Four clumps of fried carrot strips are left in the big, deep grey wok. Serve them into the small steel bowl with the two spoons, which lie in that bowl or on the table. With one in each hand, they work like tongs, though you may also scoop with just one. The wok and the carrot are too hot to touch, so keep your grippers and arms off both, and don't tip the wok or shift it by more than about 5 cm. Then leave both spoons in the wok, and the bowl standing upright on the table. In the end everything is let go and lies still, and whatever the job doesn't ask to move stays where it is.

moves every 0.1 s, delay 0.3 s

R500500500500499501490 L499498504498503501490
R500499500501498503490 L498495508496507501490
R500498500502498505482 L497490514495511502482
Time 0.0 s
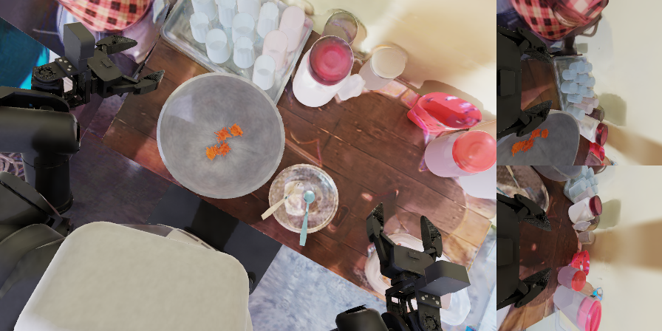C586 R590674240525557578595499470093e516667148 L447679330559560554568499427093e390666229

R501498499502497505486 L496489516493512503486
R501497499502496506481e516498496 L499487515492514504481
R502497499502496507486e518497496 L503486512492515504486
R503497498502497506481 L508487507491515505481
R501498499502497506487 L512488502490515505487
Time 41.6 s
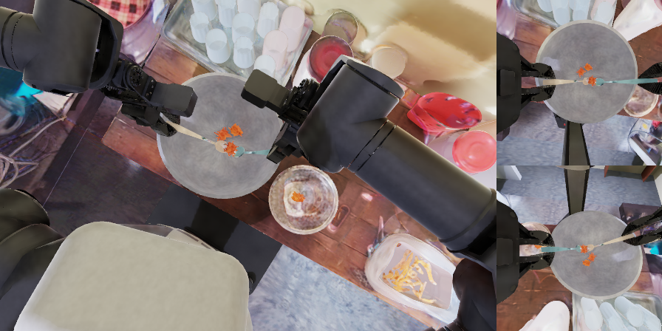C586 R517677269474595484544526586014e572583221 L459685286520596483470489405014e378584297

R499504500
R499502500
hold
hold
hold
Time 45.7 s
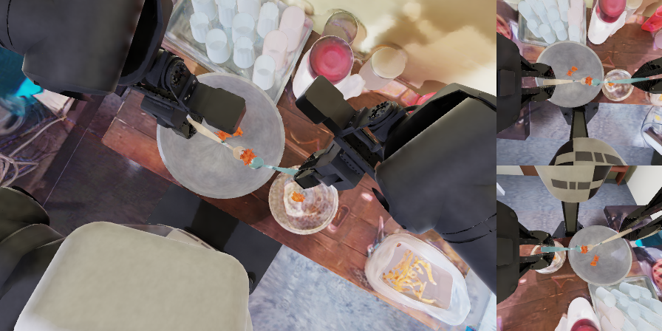C586 R530651254465593491562530572014e583574195 L481651280510599488452494413014e407557297

R520505474500512501490 L532505492500513500490
R516506479499510500490e503499468 L525505492500510500490
R514509480499510501490e501499470 L525509493501510500490
R517513478500512500490 L530513494501512499490
R514513480500511501490 L525513492500510500490e527512504
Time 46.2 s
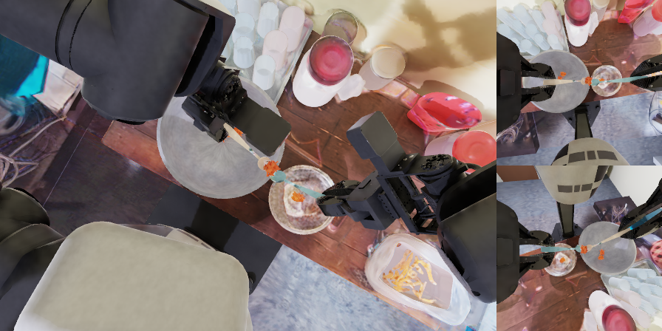C586 R539651242463593498575532558014e587574177 L495651277508599488435496424014e422556298

R511515481499510501490 L523516493500509501490e526515504
R512519480499511501490 L527519493500511500490
R511519479499511501490 L525519492499511500490
R509521480500511501490e497515470 L522521494500511500490
R508523481500511501490e496517470 L524524494500511500490
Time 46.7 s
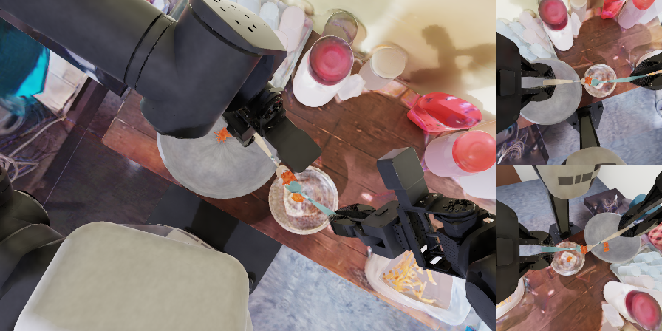C586 R547658233462592505585532542014e588579162 L510657275508599489422499438014e435560298

R507522482499511502490 L522525494500510501490
R506524484499511502490 L521527495500510500490e523524502
R505527484499511501490 L521528495500511500490e521527503
R502527484500511502490 L519528492499511500490
R500528486500511502490 L519529494500511500490
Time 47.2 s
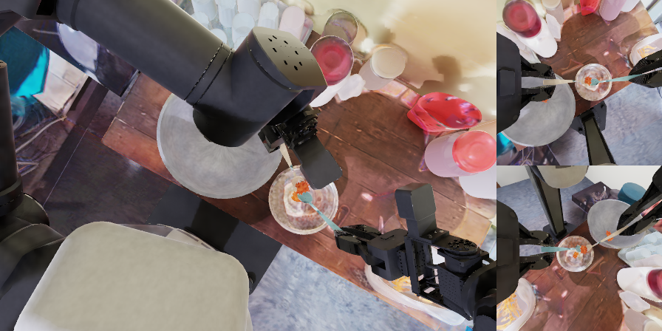C586 R552668224463592513591533524014e585589147 L523668273507599489411502454014e447567298

R500531488500511501490 L517532497500511501490
R497522491499507501490 L511524498500507501490e512525501
R496518493499506501490 L506520500500505501490e505525504
R495519496500506501490 L507519498499506500490
R495511494497504502490 L503511499500503500490
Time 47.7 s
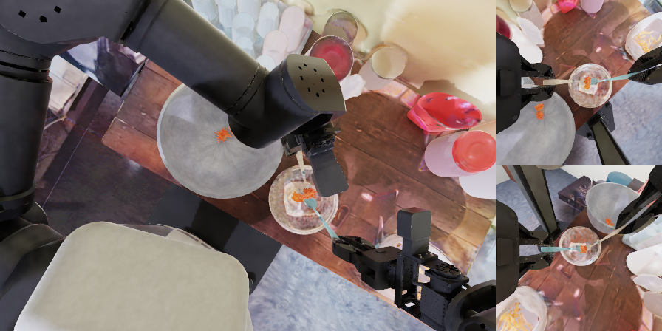C586 R553682218464591520593535507013e581599137 L533681272506599489404502471014e456577297

R497500496494501501490 L499501501502501501490
R501492499491500500490 L500493503504500500490
R502489499488499499490 L500489504505500500490e499501501
R500482502493499498490 L496480503503499500490e493499504
R496476504 L492474500
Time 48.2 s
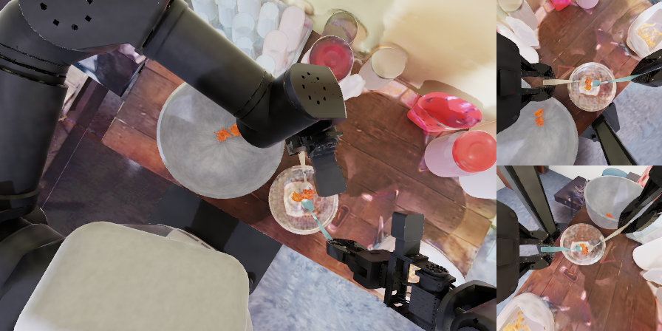C586 R551684217464592515593537499013e582598138 L535684272506599491403503476014e457581298

R492468507501497498490 L488466505501497501490
R491464510501496497490 L485462507502496501490
R486460514502495495490 L480457510502495501490e476483506
R481458516502495494490 L473453513502493502490e471483507
R474462521503493494490 L467457515502492501490
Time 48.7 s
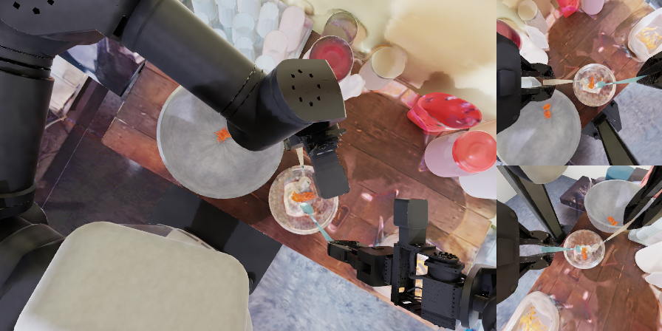C586 R548670219466594509594534500013e586590148 L530670275505600495404503472014e451576299

R472468523503492493490 L462462517503491502490
R473479521503493493490e496458532 L463474518502491503490
R475489520503493494490e493462529 L468484517502493502490
R477494517502494494490 L467490516502493502490
R486497510501496496490 L477494510501495502490e482501504
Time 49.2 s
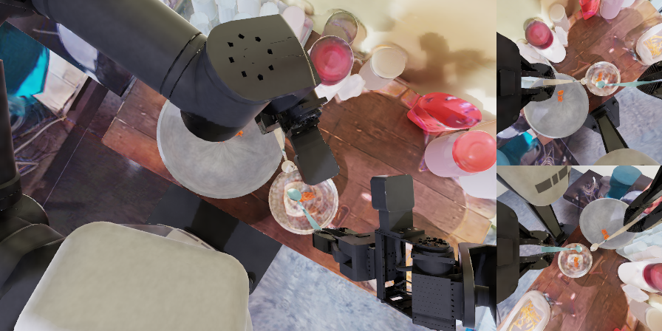C586 R535652230474596511596525511013e586576159 L514651283501600499409501458014e438567302

R484501511501496497490 L478499511501495502490e483505505
R478505517502496497490 L472503513501494502490
R473507518502494496490 L466504517501493503490
R484506510501496497490e490482523 L477503511501496502490
R484510510501496497490e489484524 L478508511501496502490
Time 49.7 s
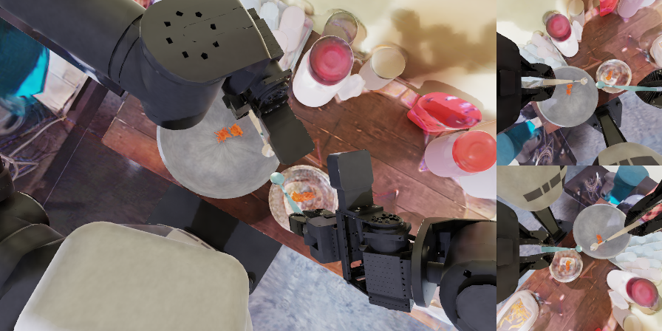C586 R525651238479597513597518519013e583564172 L501648289499600502414500449014e426565303

R481515516502496496490 L473512514501495502490
R475518516502495497490 L468515518500493503490
R484512509501497498490 L479510511500496502490
R485515509500497498490 L480513510500497502490e484512503
R481521514501497498490 L476518513501496502490e481515504
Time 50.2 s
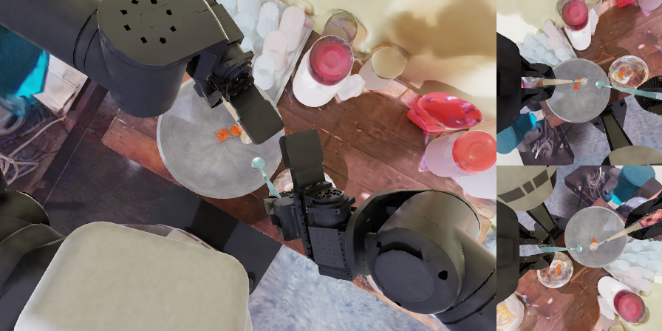C586 R514656247483597515596513526013e578557187 L488652297495600503419498442014e416567304

R478525516501497498490 L470525513500495502490
R486517508 L481516508500497502490
R487519508501498498490 L482518507499498502490
R486523511502498498490e487506528 L482523509500498501490
R484525508500497499490 L480525508499497502490
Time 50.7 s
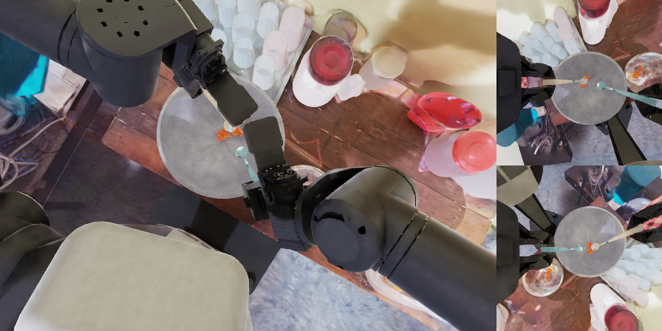C586 R506664253485598516595510530013e573558202 L478659303493600504423497437014e407572305

R488521507 L483521506499498502490
R493513504 L490512503
R496511502 L493511501
R497512503501499499490 L494512502
R497513502 L493513502499499501490
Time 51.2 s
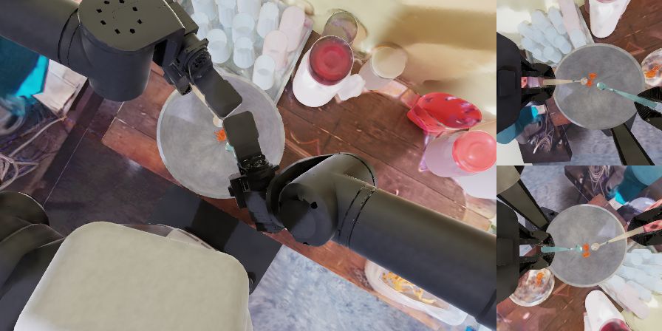C586 R500673257486598517594508532013e569561213 L471668307491600503425496434014e403576306

R497512501 L494510501
R497510501 L495508501
R498508501 L496508501
R498507501 L496507500
R498506502 L496507500500499501490
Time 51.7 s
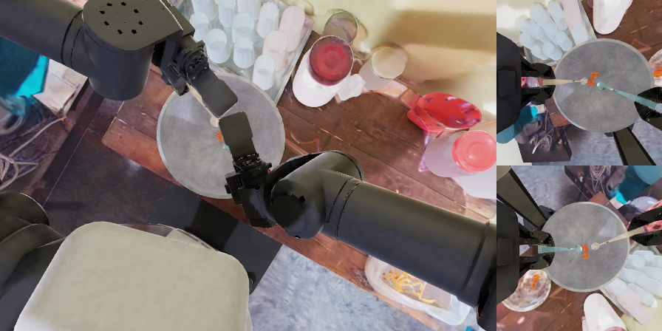C586 R498678259487597518594507533013e568563216 L469672308491600503425495434014e401578306

R498506501 L497506500
R499506501 L497506500
R500505500 L497504500e497506501
R500503501 L498503500e497506501
L498502498
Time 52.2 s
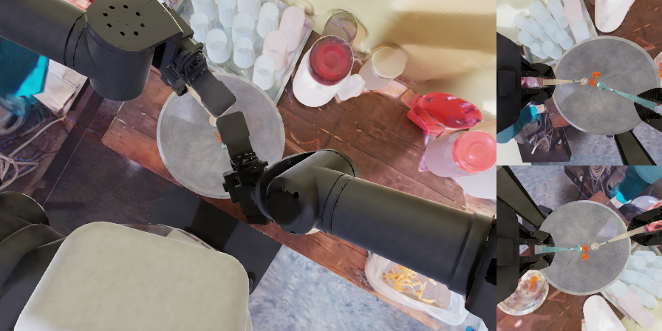C586 R497680259487597518594507533013e567565218 L468675308491600503426495433013e401580306

hold
hold
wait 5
R502512499 L499511499501499500490
R503525499499501501490 L499522498501497500490
R502525496 L499523496
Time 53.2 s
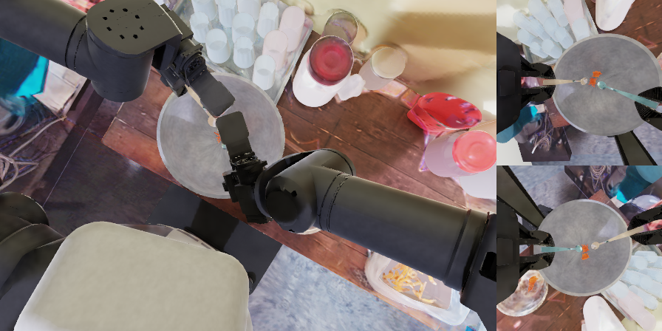C586 R497681259487598518594507533013e567567220 L468676308490599503426495433013e401582307

R500519498 L500518498
R499510499 L500511500
R500506498e505511500 L500506500
R499503500e507511498 L500505500499501499490
R499502500501500501490 L501505500498501498490
